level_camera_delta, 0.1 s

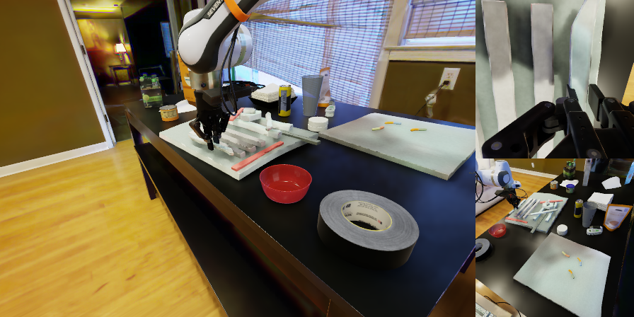R -91 277 645, 1 100 -1, -75 0 -66, 19. Camera 337, -3 46 89, 100 6 0

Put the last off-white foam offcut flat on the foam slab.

R495516504500500501481
